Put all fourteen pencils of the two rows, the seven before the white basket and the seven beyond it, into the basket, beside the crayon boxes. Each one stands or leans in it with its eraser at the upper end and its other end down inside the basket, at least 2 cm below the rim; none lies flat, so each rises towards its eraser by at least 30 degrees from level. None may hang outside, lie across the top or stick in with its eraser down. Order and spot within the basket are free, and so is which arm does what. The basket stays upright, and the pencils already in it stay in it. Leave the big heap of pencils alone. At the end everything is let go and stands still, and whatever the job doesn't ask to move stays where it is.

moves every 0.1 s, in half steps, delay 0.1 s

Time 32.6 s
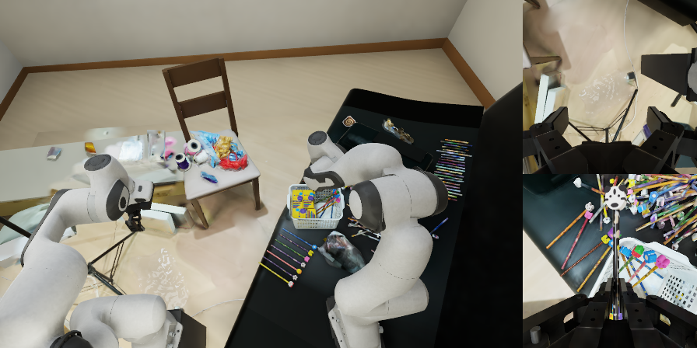C556 R563782432526596511539500408006e571652333 L385738362502600498506498400085e394651245

hold
hold
hold
hold
hold
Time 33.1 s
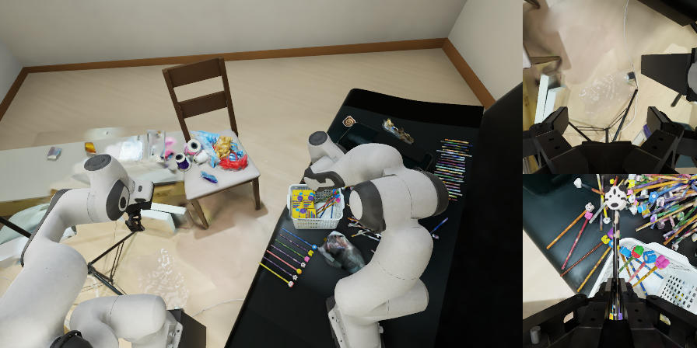C556 R563782431526596511539500408006e572652333 L385738362502600498506498400085e394651245

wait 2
R506508519501508502494
R511516537502518504494
R521536576505532507494
R527550599508542509494
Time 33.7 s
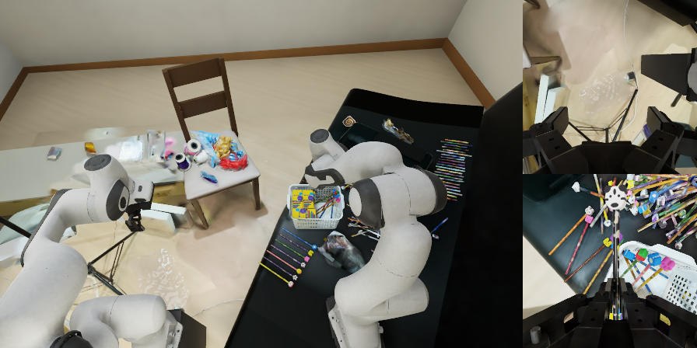C556 R565785438524596510526503404006e572657340 L385738362502600498506498400085e394651245

R531562615509546511494
R531568615509546511494
R529576609508544509494
R527582606508542508494
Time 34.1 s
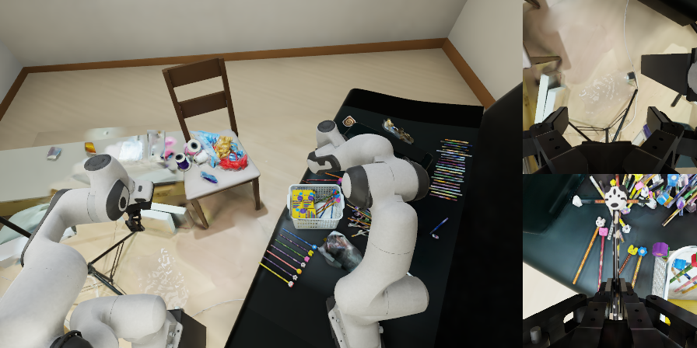C556 R573798460520598509492511401006e573673357 L385738362502600498506498400085e394651245

R528594597506538508494
R528598592506534508494
R526606582506530508494
R526610576505528507494
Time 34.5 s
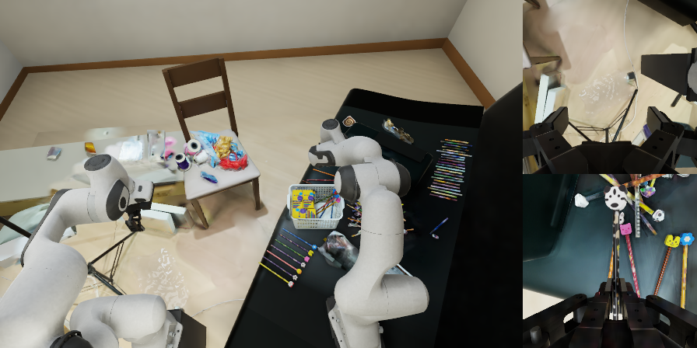C556 R579818478516598509466514407006e575696370 L385738362502600498506498400085e394651245

R521610559503520503494
R517610545503512501494
R511580526503506501494
R506554515
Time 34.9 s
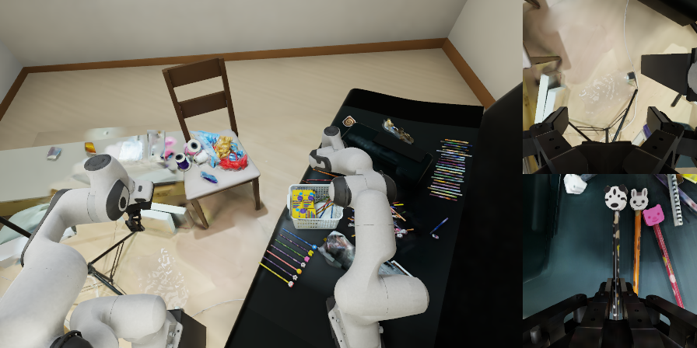C556 R583840486515598510456516411006e576719376 L385738362502600498506498400085e394651245

R503522507
R498512505
R498510501
R498508501
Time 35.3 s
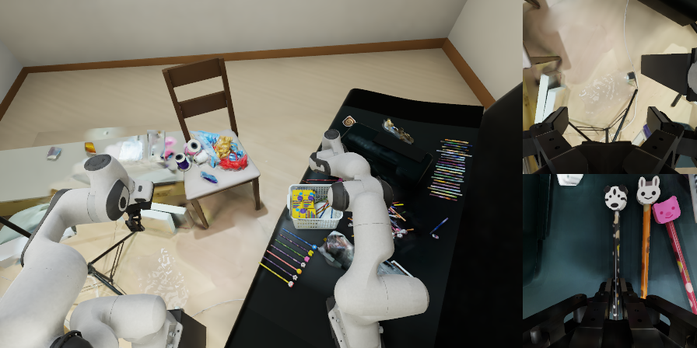C556 R584844487515598510456516411006e576726376 L385738362502600498506498400085e394651245

R498504501498500501514
R496502502500500500512
R496502502500500500512
R496502500500498500508
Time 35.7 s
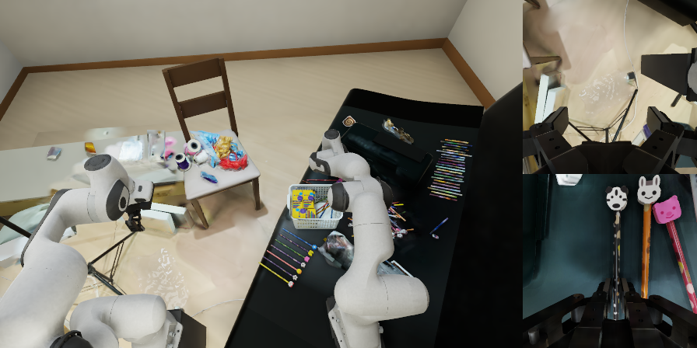C556 R584844487515598510456516412018e576727376 L385738362502600498506498400085e394651245

hold
hold
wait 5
R497480499
R497460497
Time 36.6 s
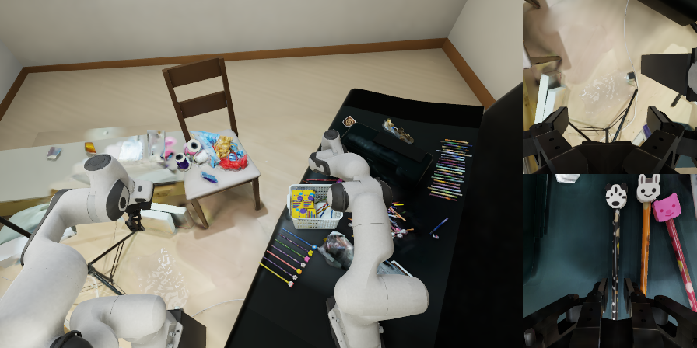C556 R583843487515598510457515411018e578724376 L385738362502600498506498400085e394651245

R516446487503500523500
R539450475505500543500
R567466469509496557500
R567476469509496557500
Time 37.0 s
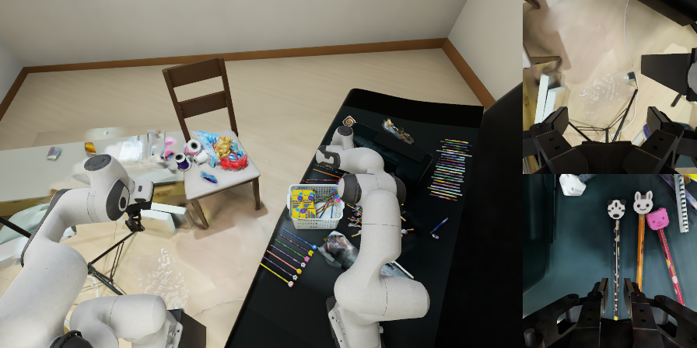C556 R591833484491599513454508412018e588715374 L385738362502600498506498400085e394651245

R529484481508496544500
R512488488505496528500
R497494497503498512500
R490496502
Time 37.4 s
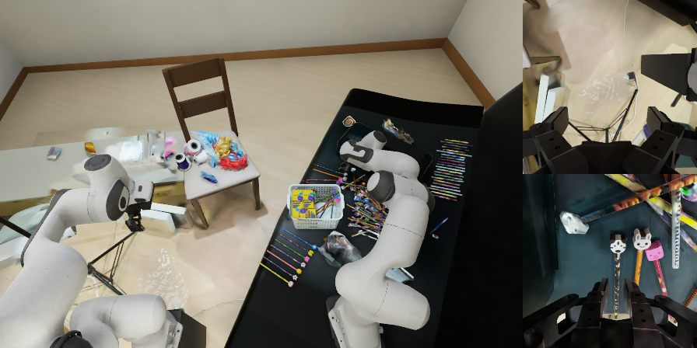C556 R596831481469594516454500411018e605712370 L385738362502600498506498400085e394651245

R496498502
hold
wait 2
R500514500
R502530499500502500500
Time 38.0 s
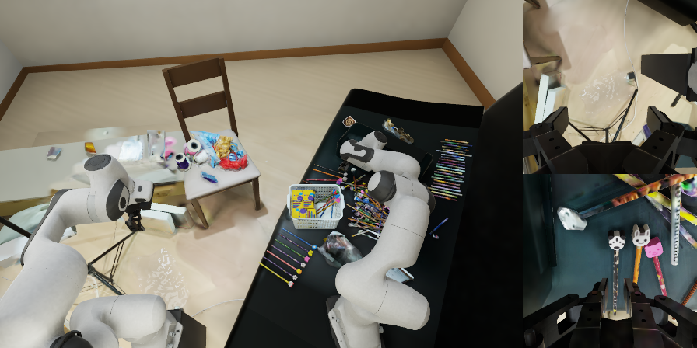C556 R596832481469594516454500411018e605714370 L385738362502600498506498400085e394651245

R506546498
R506550499500502500500
R504534500
R502520504
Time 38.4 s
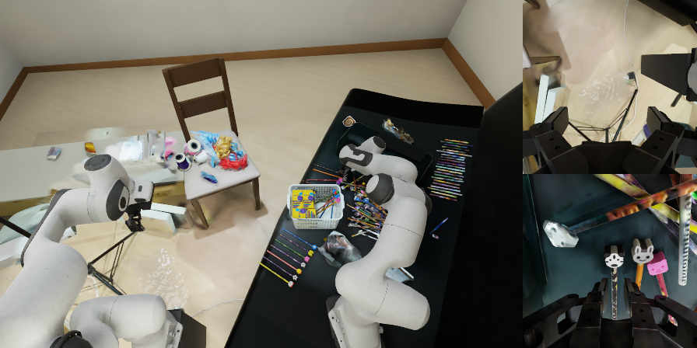C556 R597841480468593517453500412018e605719371 L385738362502600498506498400085e394651245

R501506502
R501504502
R502506499500500500482
R501506502500500500482
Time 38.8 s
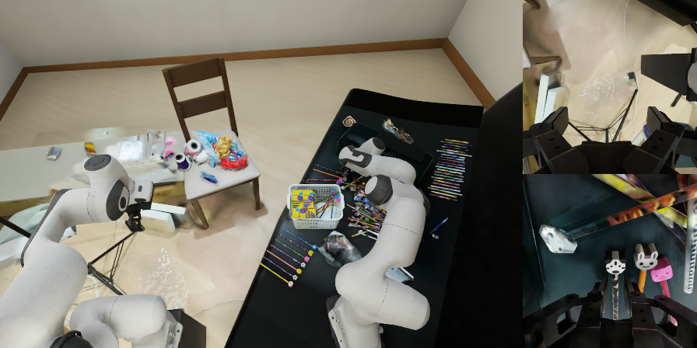C556 R597842480468593517453500412015e605721371 L385738362502600498506498400085e394651245

R501502502500500500485
R499502498500500500493
R499502498500500500493
R497502499500500500493
R497482499
R496462500
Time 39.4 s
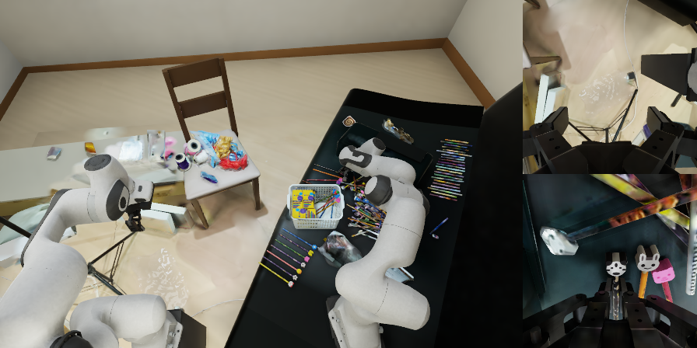C556 R597842480468593517453500412007e605718371 L385738362502600498506498400085e394651245

R494418496498496496493
R494390492499494494493
R493374473496486486493
R493376457496478480493
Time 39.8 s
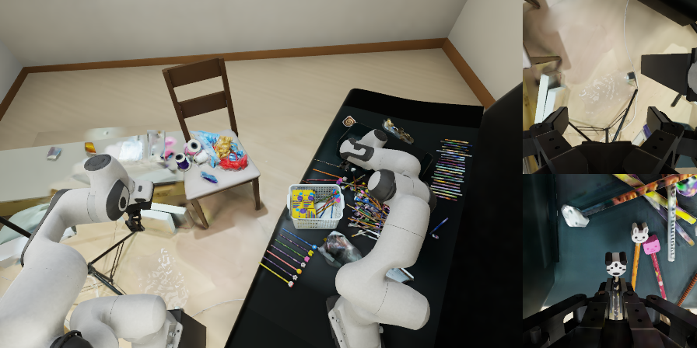C556 R596822480472595516458502409007e603703368 L385738362502600498506498400085e394651245

R484384442495472474493
R475388437497470473493
R461400423496468471493
R457408418496468469493
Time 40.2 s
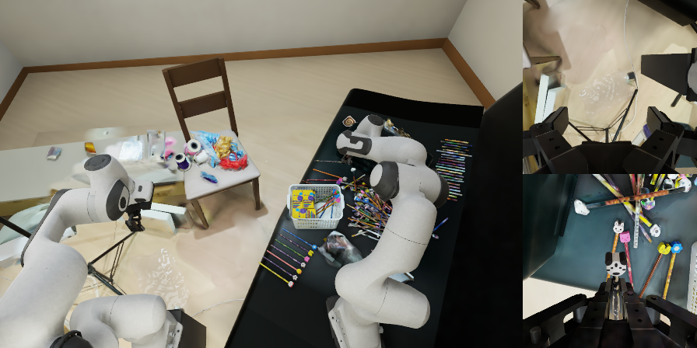C556 R590799467487599509480506402007e595679359 L385738362502600498506498400085e394651245

R448420413497468468493
R440430410497468468493
R432442405497466468493
R430450406497466468493
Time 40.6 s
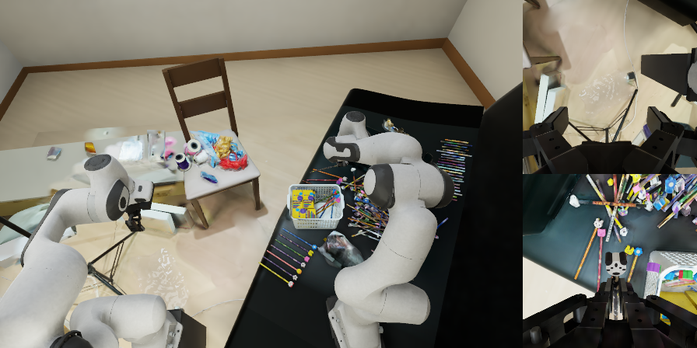C556 R577784450507600506507505400007e584661345 L385738362502600498506498400085e394651245

R432456412498470470493
R439460417499472472493
R457470440500480478493
R472480460500488485493
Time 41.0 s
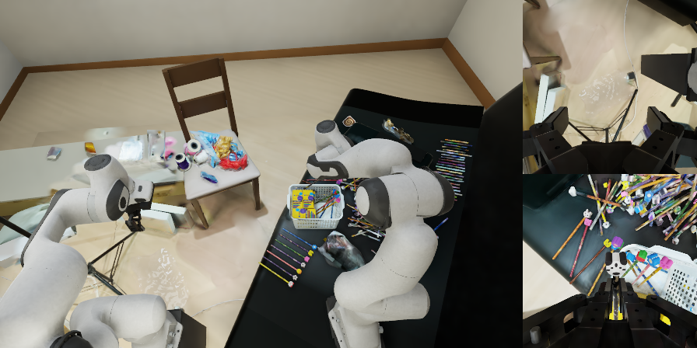C556 R563776433524597508528501404007e575652333 L385738362502600498506498400085e394651245

R494492485499496494493
R503498497
R504498500
hold
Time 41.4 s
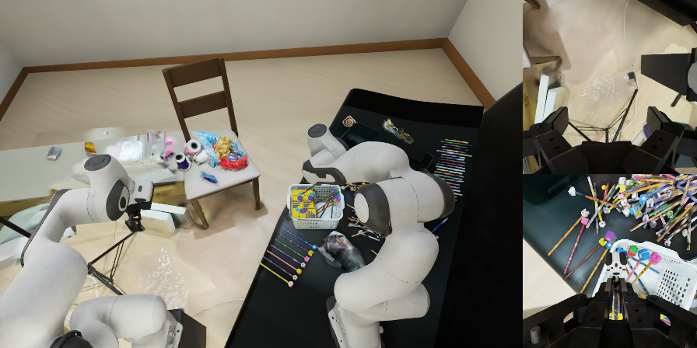C556 R563775431527596508530500405007e573651330 L385738362502600498506498400085e394651245

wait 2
R506494499502500490493
R513490499507500480493
R523480497512500462493
R529474496516500452493
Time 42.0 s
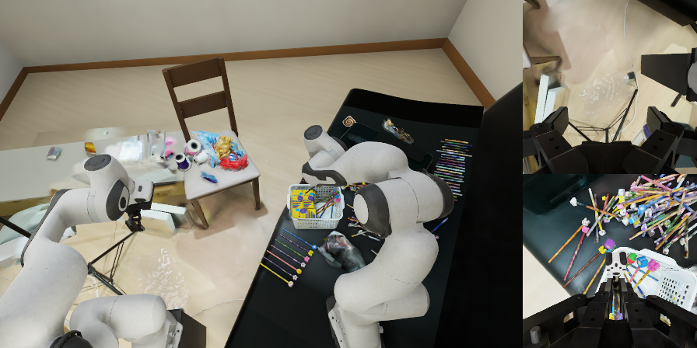C556 R565773431539591512531499405007e572651330 L385738362502600498506498400085e394651245

R534486494520502444493
R533502495521502441493
R516568496514502461493
R496618500506500484493
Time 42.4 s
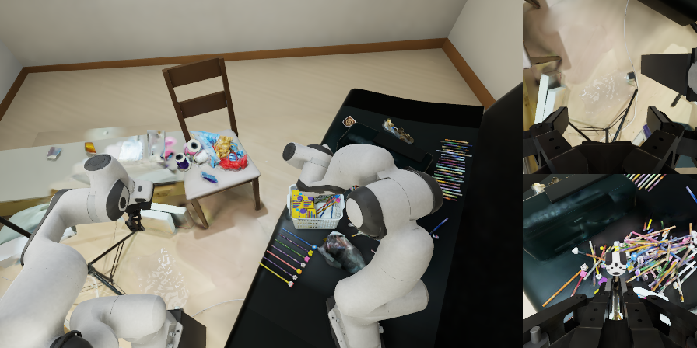C556 R570774429570569521530500404007e567654335 L385738362502600498506498400085e394651245

R490640502
R492626506
R486596504
R488578503
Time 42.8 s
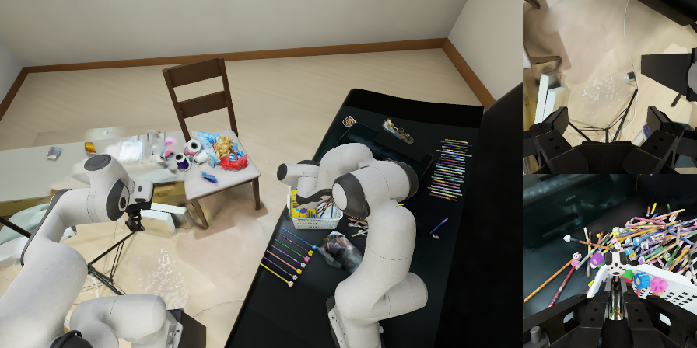C556 R568801428570568521530499405007e564665349 L385738362502600498506498400085e394651245

R495548504
R498530505
R499516503502500499514
R499512503502500499511
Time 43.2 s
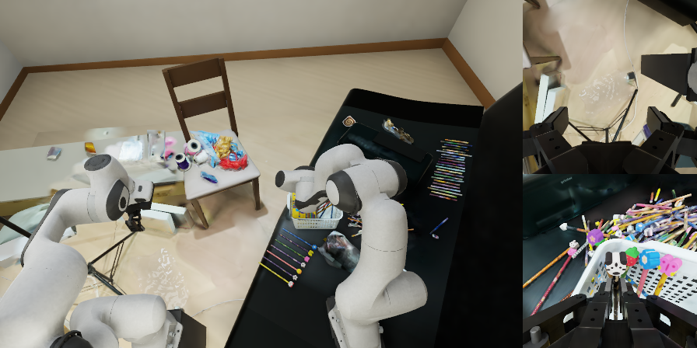C556 R567808429570568521530499404007e562670354 L385738362502600498506498400085e394651245

R499508503502500499511
R500504504
hold
hold
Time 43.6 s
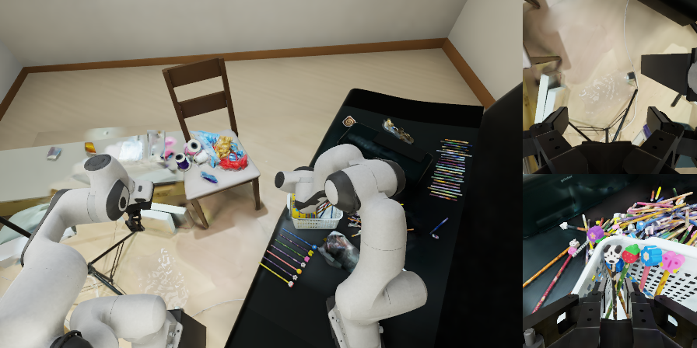C556 R567809429570568522529500404018e562671355 L385738362502600498506498400085e394651245

hold
R487488495
R472474490
R482438508499504509500
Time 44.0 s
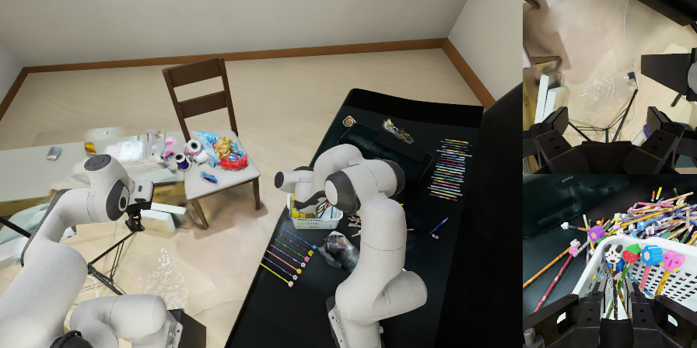C556 R565807429570568522530500405018e563669353 L385738362502600498506498400085e394651245

R502414530497506519500
R539442577493512540500
R555492603490516554500
R554536616489518561500
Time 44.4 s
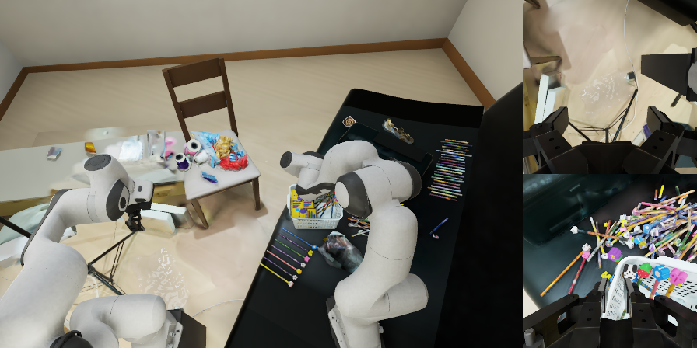C556 R569795441553584515521504402018e570666350 L385738362502600498506498400085e394651245

R547540610488516559500
R528544592488516559500
R527554584488518559500
R526580572491518560500
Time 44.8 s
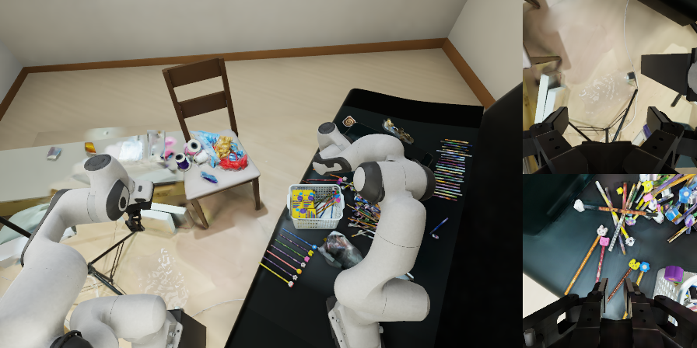C556 R578805461515599504506503400018e588680361 L385738362502600498506498400085e394651245

R524592562492516562500
R512598538492516558500
R506598530492514553500
R500576515496510536500
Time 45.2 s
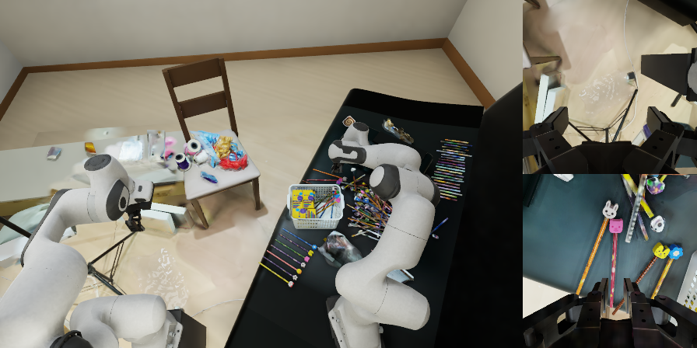C556 R583826469475597498493497400018e603701368 L385738362502600498506498400085e394651245

R498552510499506522500
R495512504499502509500
R494494507
R502494504
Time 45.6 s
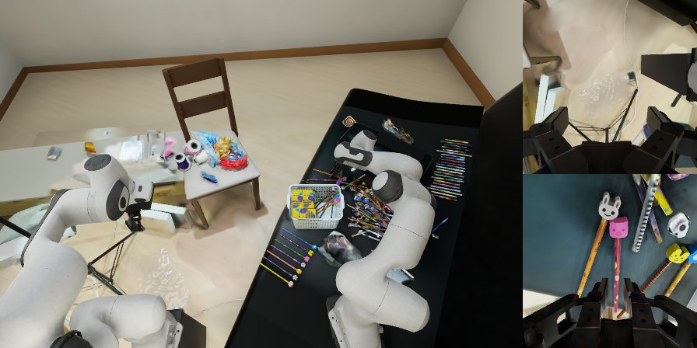C556 R583832470465594498491495401018e607712369 L385738362502600498506498400085e394651245

hold
hold
hold
hold
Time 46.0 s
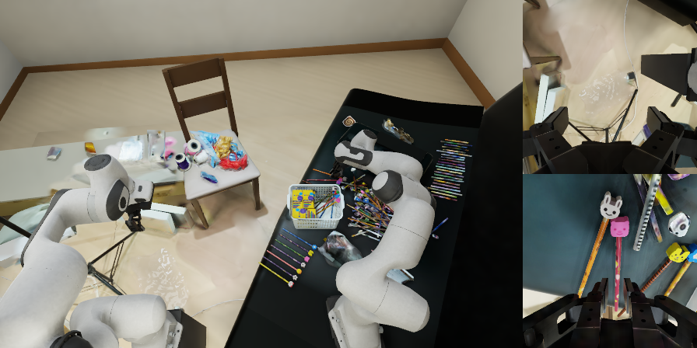C556 R583832470465594498491495401018e607712369 L385738362502600498506498400085e394651245

hold
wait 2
R500516500
R501532497
R503548497500502500500
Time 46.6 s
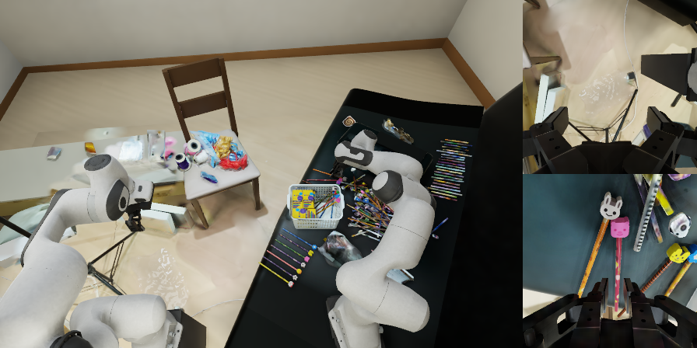C556 R583835470464593498491495401018e607714369 L385738362502600498506498400085e394651245

R506550498502504499500
R504534500
R503520501
R501508502
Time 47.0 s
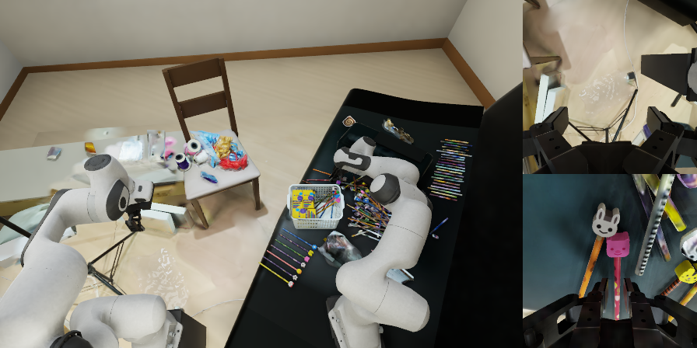C556 R584842469464593500489495401018e607719370 L385738362502600498506498400085e394651245

R501506502
R500506500499500498482
R502504499499500498482
R500502500499500498485
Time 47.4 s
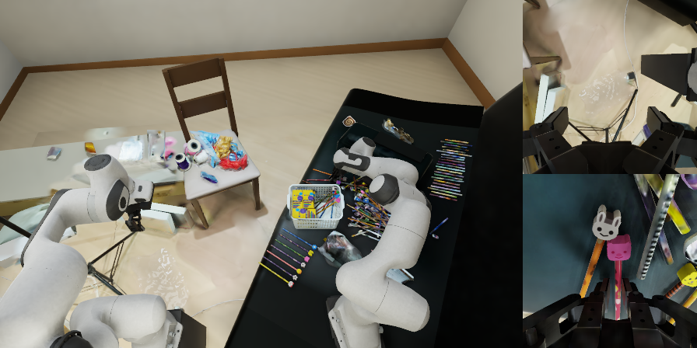C556 R584843470465594500489496401007e607720370 L385738362502600498506498400085e394651245

R500502500498500501493
R500502500498500501493
R500502500499500498493
hold
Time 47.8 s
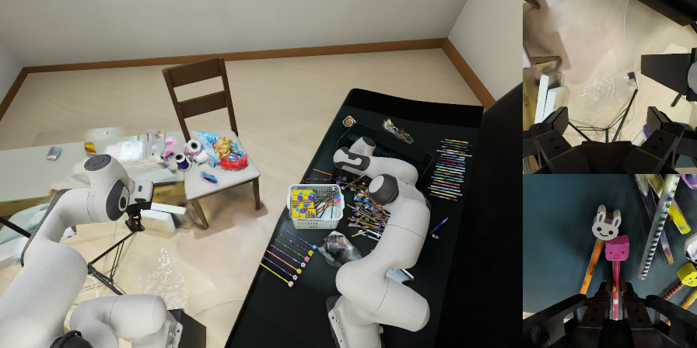C556 R584843470464593499489495401007e607720370 L385738362502600498506498400085e394651245

hold
hold
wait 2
R498480501
R496460502
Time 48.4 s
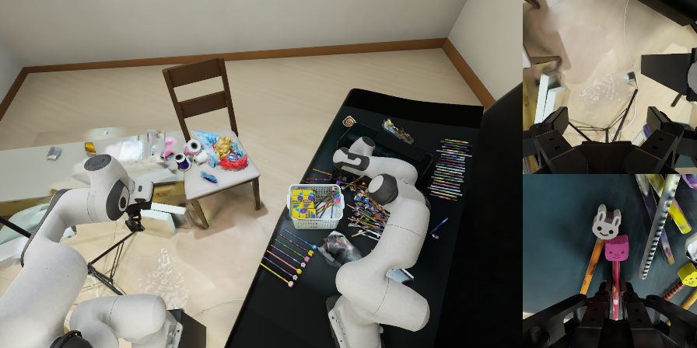C556 R583843470465594499489495401007e606717370 L385738362502600498506498400085e394651245

R494414496
R491382489
R491364469
R493366457499498498493
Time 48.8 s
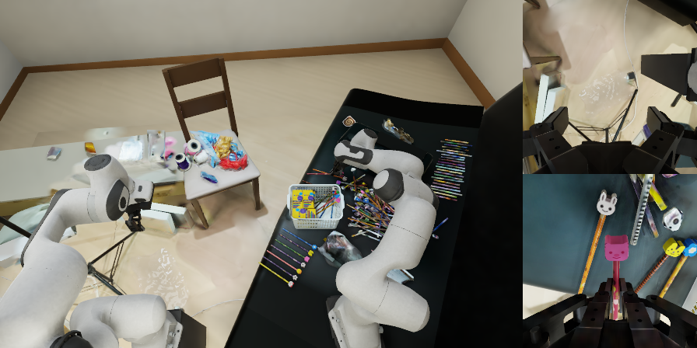C556 R582822469466594500489496401007e607702366 L385738362502600498506498400085e394651245

R489374444499496494493
R484376442501496491493
R466388425501492478493
R458402411501488467493
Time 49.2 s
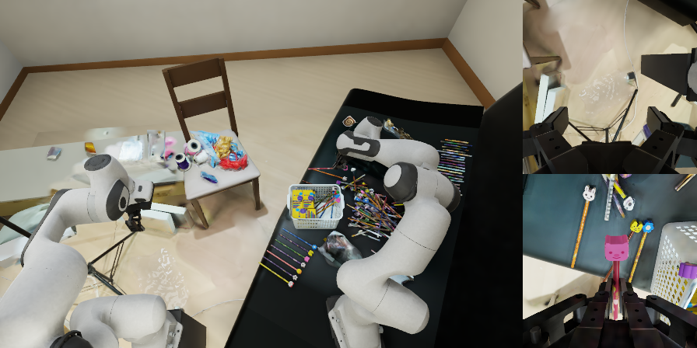C556 R579797458473596499493497400007e602678355 L385738362502600498506498400085e394651245

R444426398504484453493
R438438396505482446493
R444450398505482446493
R447450405505484450493
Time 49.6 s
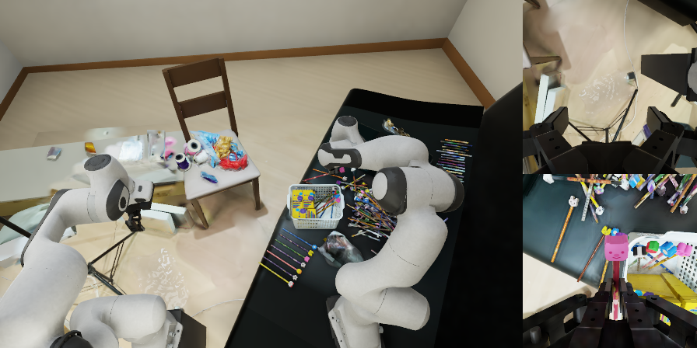C556 R566783437509600501506500400007e586658341 L385738362502600498506498400085e394651245

R468462435504488464493
R481474456502492475493
R497492482500498489493
R507498495
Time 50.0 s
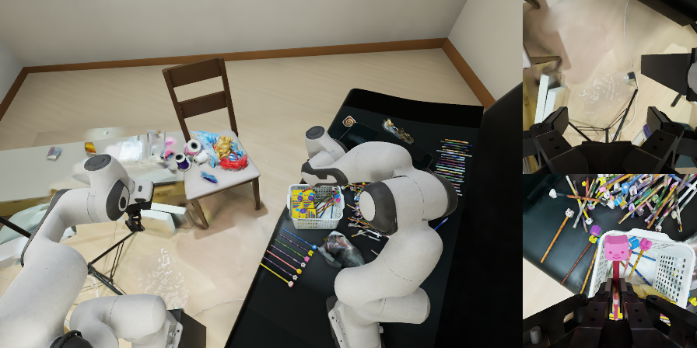C556 R560778427527596503513500401007e576651331 L385738362502600498506498400085e394651245

R505498502
hold
hold
hold
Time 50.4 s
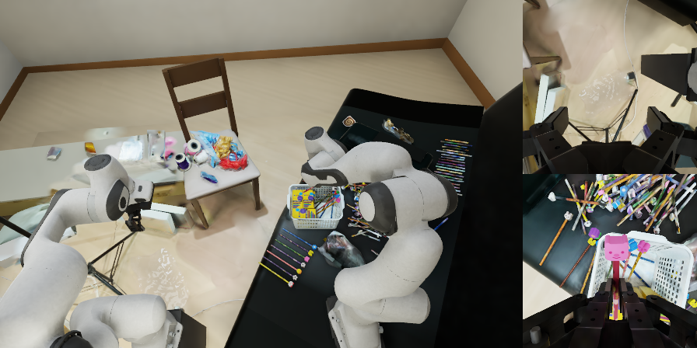C556 R561777427528596503512500401007e575651331 L385738362502600498506498400085e394651245

R507496497500500489493
R512490497502500480493
R522482495506500463493
R528478495508500451493
R534494492507502440493
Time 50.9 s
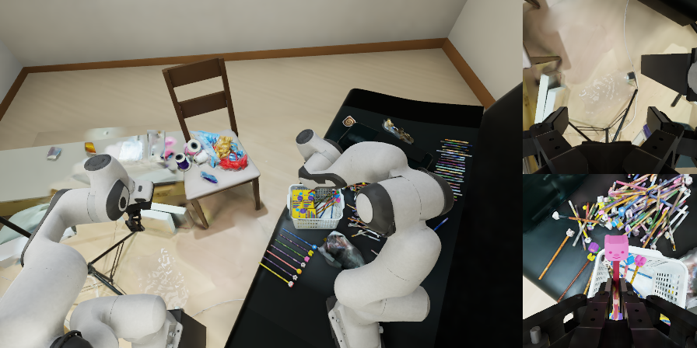C556 R566774426550586506513500401007e573653334 L385738362502600498506498400085e394651245

R530512494507502439493
R514572498505500461493
R496614502505500485493
R491634504
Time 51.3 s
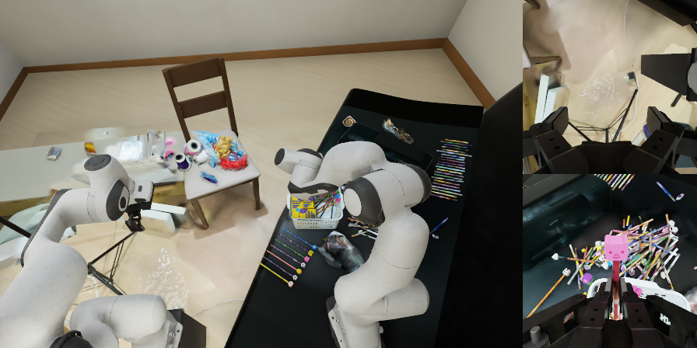C556 R568786424572569509513499401007e568660344 L385738362502600498506498400085e394651245

R491626504
R484598504
R490576502
R495542504
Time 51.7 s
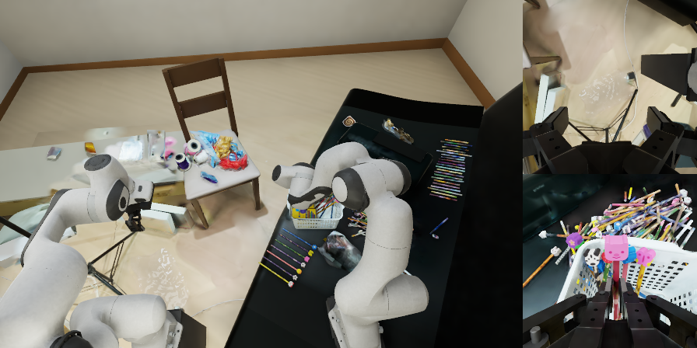C556 R566809424573568509512499401007e566672357 L385738362502600498506498400085e394651245

R497528503
R499514503500500500514
R499510503500500500511
R501506502500500500511
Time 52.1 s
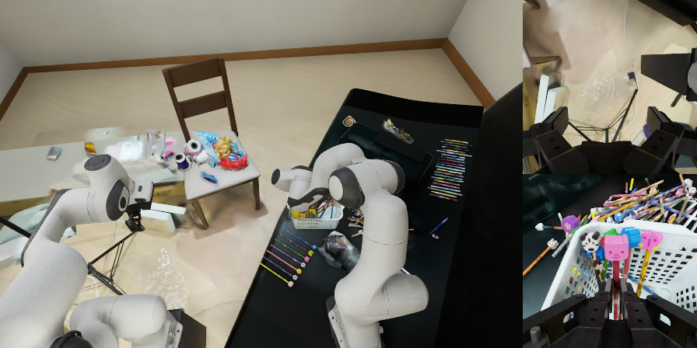C556 R565813424573568508512499401015e565676359 L385738362502600498506498400085e394651245

hold
hold
hold
hold
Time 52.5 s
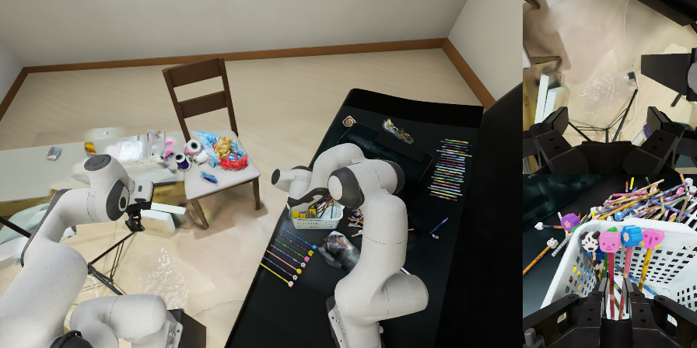C556 R566813424573568509512499401018e565675359 L385738362502600498506498400085e394651245

R486486497
R472472496
R474428500501502502500
R492394506500504504500
R533412547503510523500
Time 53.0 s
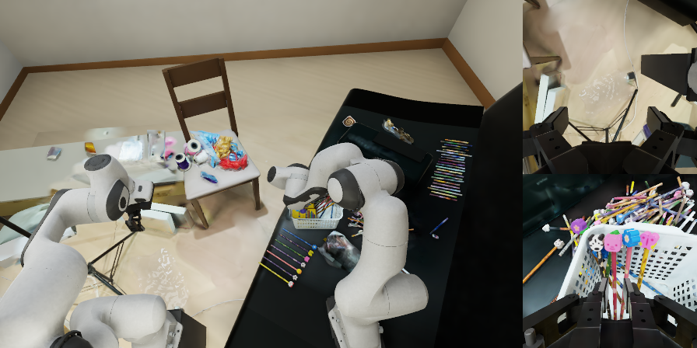C556 R561801426572569509512501401018e566672356 L385738362502600498506498400085e394651245

R560454579503516538500
R579506605505518548500
R576518607505520548500
R557522604508518549500
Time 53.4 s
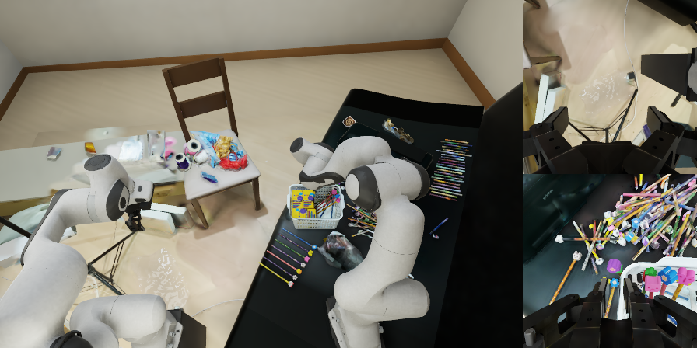C556 R576796445549587505497508400018e578669354 L385738362502600498506498400085e394651245

R556524602506520550500
R558544597508522555500
R555560589507522558500
R540580570507522558500
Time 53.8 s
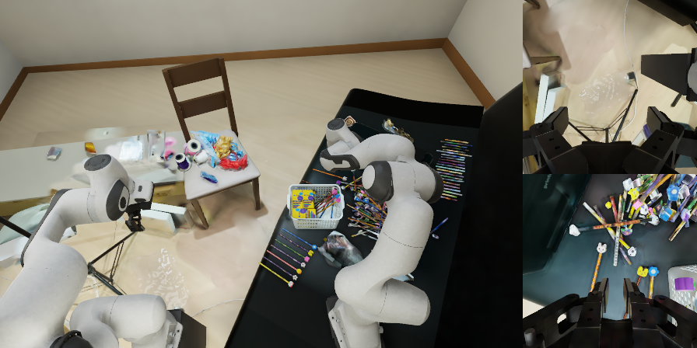C556 R588804464514599506477509403018e594681360 L385738362502600498506498400085e394651245

R529590559507522558500
R515598539510520554500
R512602528510518550500
R503576512507514536500
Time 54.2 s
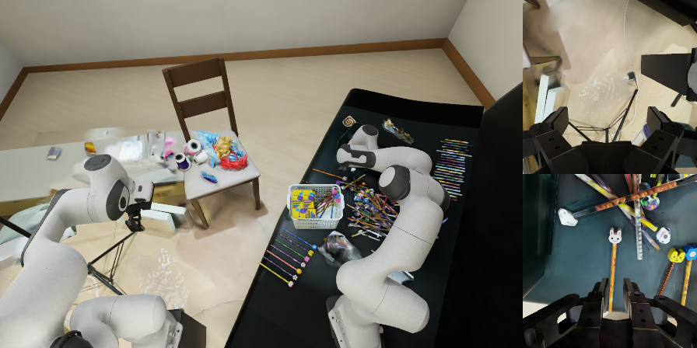C556 R594825472478597513460503409018e610700365 L385738362502600498506498400085e394651245

R499548509504508524500
R495510509502502510500
R494496507
R498496501
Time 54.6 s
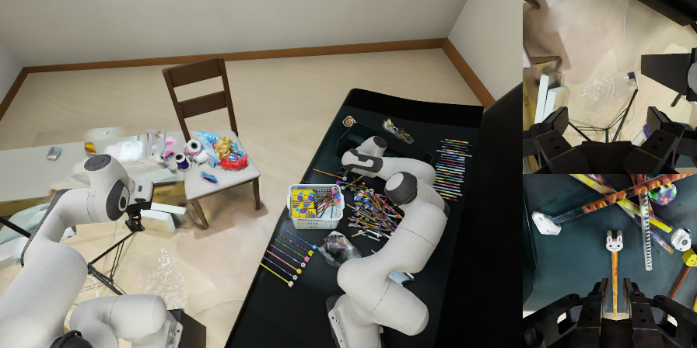C556 R594832473468594516456501410018e616711365 L385738362502600498506498400085e394651245

hold
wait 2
R502512499
R502530499
R504546500
